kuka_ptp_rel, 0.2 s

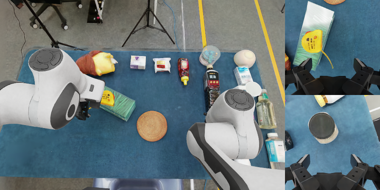R joints -17 -7 16 -154 -8 142 68, 389 -280 138, -9 -12 -99, -95 32 4, 85. L joints -3 -12 -2 -144 0 133 45, 445 210 227, 1 0 -100, -100 8 -1, 85. Camera 258 -5 857, 36 2 -93, 7 -100 1

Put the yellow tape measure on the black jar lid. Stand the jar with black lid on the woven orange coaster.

R: PTP_REL {A1 -0.62, A2 0.43, A3 -2.41, A4 -0.13, A5 0.84, A6 1.38, A7 -4.90}
L: PTP_REL {A1 -0.12, A2 3.21, A3 -0.25, A4 1.97, A5 0.11, A6 1.14, A7 0.04}
